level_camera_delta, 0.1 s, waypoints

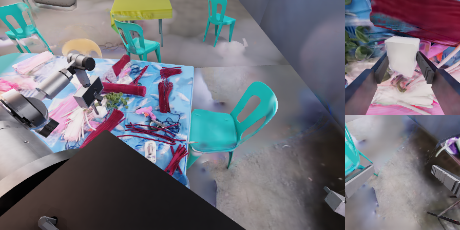R 649 691 171, 42 68 60, 82 0 -58, 92. L -411 675 616, 0 100 0, -21 0 -98, 40. Base. Head 36 50. Camera 760, 0 76 65, 100 1 0

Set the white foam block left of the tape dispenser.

R500500500500500500500 L500451503501500499493 B500500500 E498499
